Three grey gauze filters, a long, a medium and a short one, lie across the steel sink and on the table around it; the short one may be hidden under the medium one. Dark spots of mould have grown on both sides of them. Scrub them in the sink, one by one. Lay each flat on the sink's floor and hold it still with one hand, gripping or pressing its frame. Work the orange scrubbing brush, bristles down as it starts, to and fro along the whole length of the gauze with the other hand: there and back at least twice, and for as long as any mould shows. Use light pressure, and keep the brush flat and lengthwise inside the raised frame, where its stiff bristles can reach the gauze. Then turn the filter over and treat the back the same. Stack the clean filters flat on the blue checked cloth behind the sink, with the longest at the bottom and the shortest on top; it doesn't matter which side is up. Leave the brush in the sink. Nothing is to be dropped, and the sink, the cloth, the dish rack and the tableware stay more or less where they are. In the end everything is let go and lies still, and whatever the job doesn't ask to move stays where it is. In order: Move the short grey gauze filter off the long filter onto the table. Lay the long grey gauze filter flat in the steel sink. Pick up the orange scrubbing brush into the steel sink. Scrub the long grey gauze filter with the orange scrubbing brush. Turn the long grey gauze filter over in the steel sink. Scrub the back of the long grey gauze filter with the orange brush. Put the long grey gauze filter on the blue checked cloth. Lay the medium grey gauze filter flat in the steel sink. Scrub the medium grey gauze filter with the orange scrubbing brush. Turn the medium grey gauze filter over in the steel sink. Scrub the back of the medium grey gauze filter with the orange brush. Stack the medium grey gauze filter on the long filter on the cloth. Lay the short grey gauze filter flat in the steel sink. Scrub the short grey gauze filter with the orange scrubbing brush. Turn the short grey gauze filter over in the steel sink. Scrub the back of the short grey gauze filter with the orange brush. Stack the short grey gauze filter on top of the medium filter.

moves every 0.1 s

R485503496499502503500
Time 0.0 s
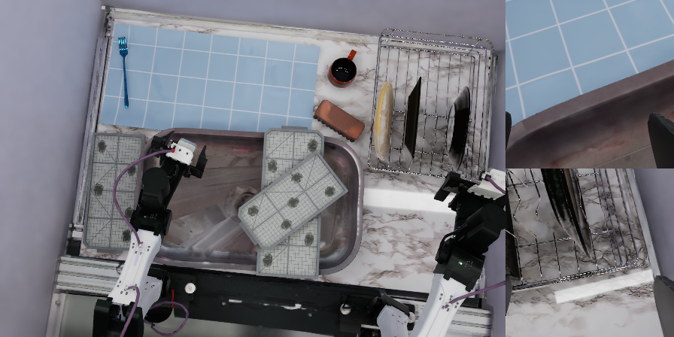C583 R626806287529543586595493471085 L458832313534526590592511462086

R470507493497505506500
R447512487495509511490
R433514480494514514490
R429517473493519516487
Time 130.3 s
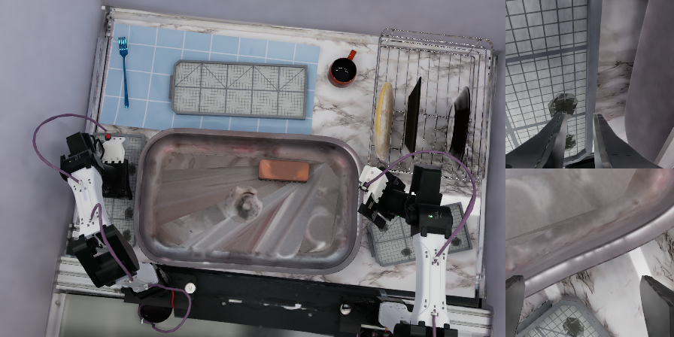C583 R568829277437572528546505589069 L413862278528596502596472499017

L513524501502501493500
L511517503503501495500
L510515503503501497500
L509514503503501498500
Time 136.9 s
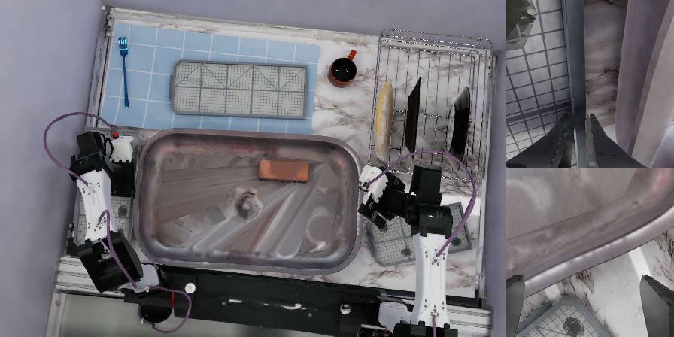C583 R568829277437572528546505589069 L416861280523597505597478496008

L500502499
L500502500
L500502500
L500502501
L500502501
L500502501
L500502500
L500502501
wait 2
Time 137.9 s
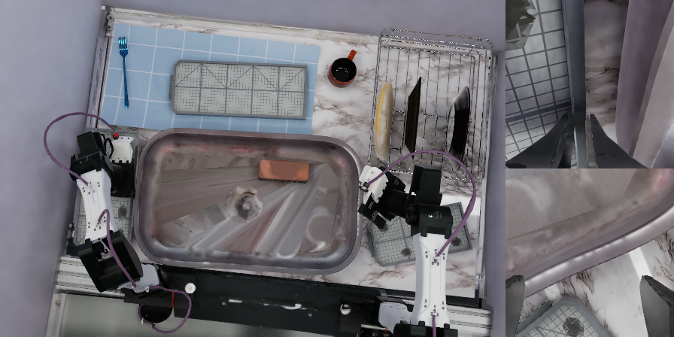C583 R568829277437572528546505589069 L416861279523597504597478496008

hold
hold
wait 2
L498490503501500501492
L497480505501501503492
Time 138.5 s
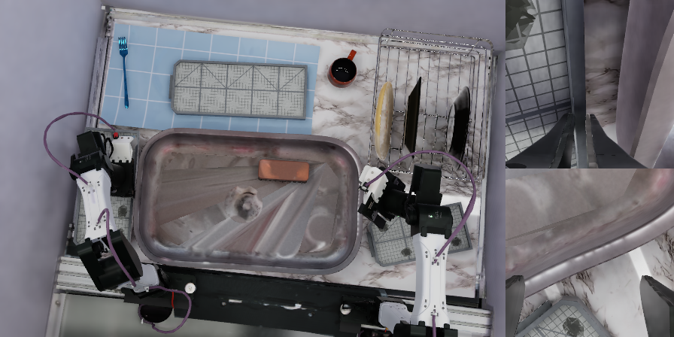C583 R568829277437572528546505589069 L416860280522597504597478496008

L496470507501501504492
L497464505500501505492
L500456503499500506492
L502450502499500507492
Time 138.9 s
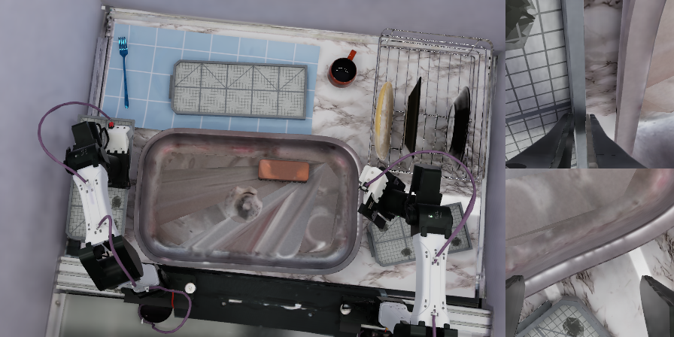C583 R568829277437572528546505589069 L415849286518598509598483493008

L505446502499499508492
L507445500498499508492
L516454496497501507492
L523463492496502506492
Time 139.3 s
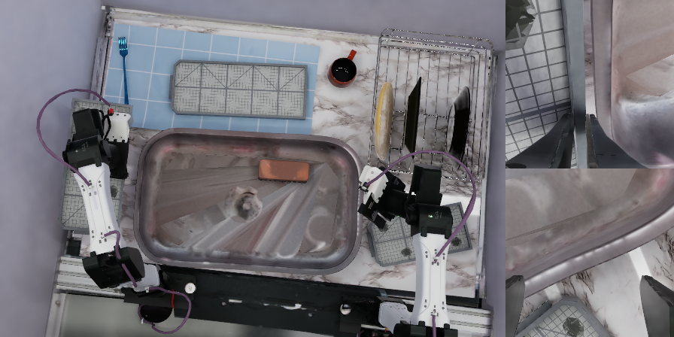C583 R568829277437572528546505589069 L417833290511599513599490491008

L540481488495506504492
L551490486495508503492
L560496483497513503492
L564497481499515503492
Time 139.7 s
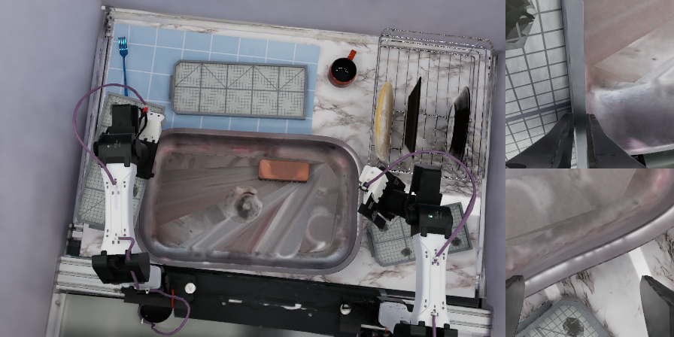C583 R568829277437572528546505589069 L435829289510599508597492475008

L562498473500521503492
L559498468500525503492
L553500464500530502492
L549501461500533502492
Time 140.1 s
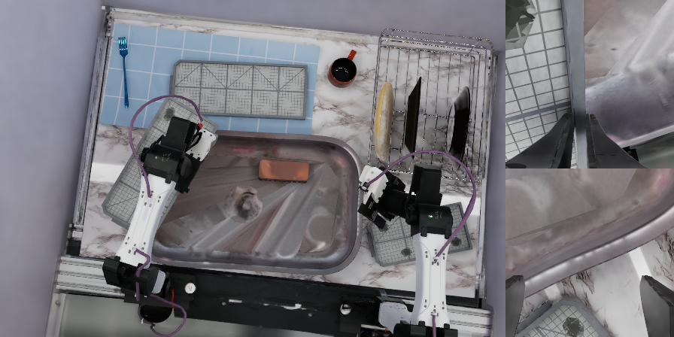C583 R568829277437572528546505589069 L457829281511599504585493447008

L543502459499535502492
L539501459499538502492
L536501459499539502492
L534502458499540502492
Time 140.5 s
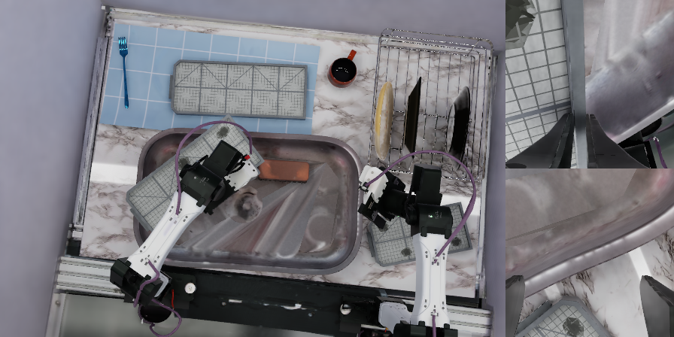C583 R568829277437572528546505589069 L473829270511599499558493419008

L534503457499541502492
L534503458498541501492
L530507461497538502492
L528512466496536502492
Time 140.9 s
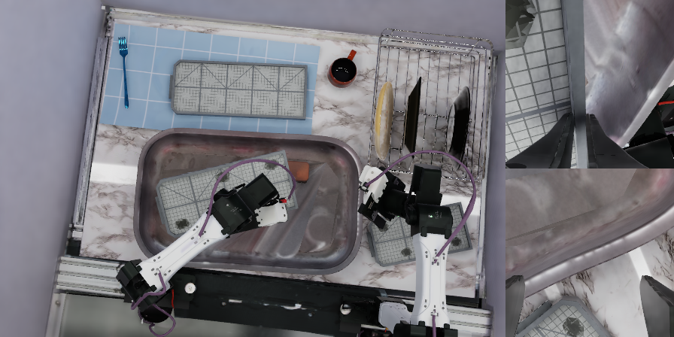C583 R568829277437572528546505589069 L486830257509599495520493402008

L522524474494528502492
L517534479492523501492
L508546487491514501492
L503556492490508500492
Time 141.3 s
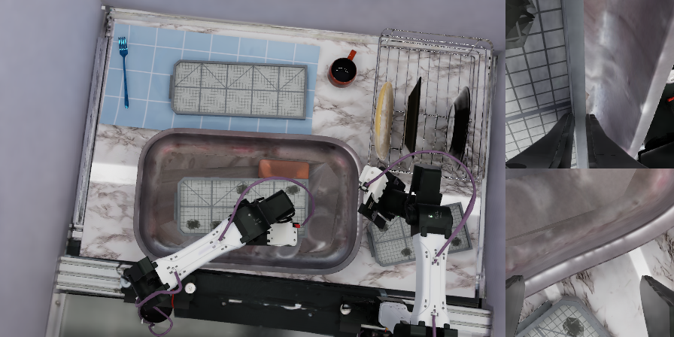C583 R568829277437572528546505589069 L490839251503599486500486401008

L503557495490505499492
L504554497491503498492
L506545499492502496492
L505539500493501496492
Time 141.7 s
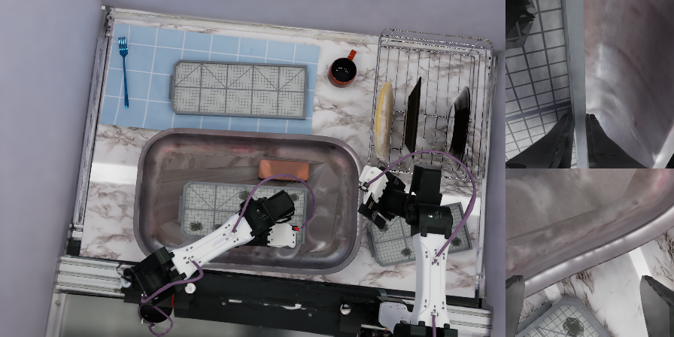C583 R568829277437572528546505589069 L490854249500597477497477403008

L503525501495500496492
L502515500496501497492
L501507499497501497492
L499505498497500498492
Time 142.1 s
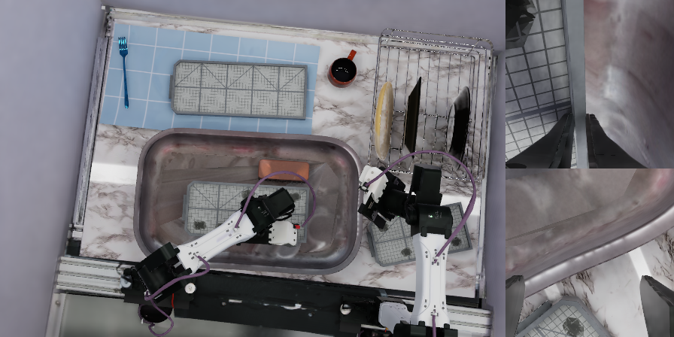C583 R568829277437572528546505589069 L492858250503597476496476403008

L497505497
L496505497
L496504497
L498502498
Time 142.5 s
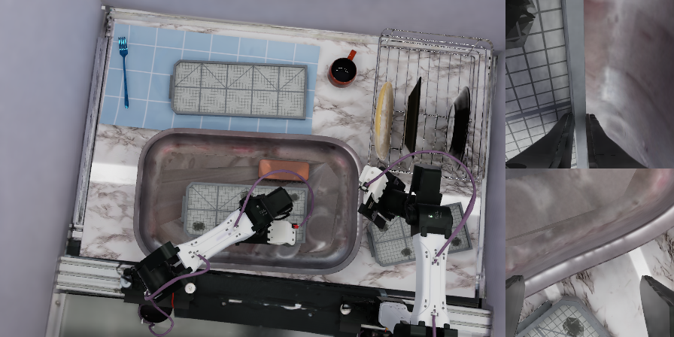C583 R568829277437572528546505589069 L491859250503596474496474404008

hold
hold
hold
hold
